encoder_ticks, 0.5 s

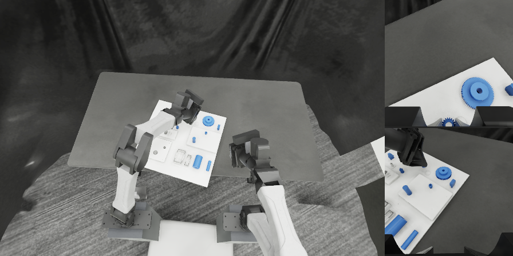R joints 6 48 39 -32 -11 -9, 244 -200 136, 72 26 -65, 34 -94 0, 46. L joints -26 124 88 -7 13 11, 480 -15 42, 55 -51 -66, -67 -74 1, 18. Camera -92 -14 961, 49 0 -87, 2 -100 1
2116,2593,2488,1683,1925,1943,46,1757,3454,3047,1968,2195,2169,18

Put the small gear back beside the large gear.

2116,2593,2488,1683,1925,1943,47,1745,3455,3011,2009,2216,2194,0
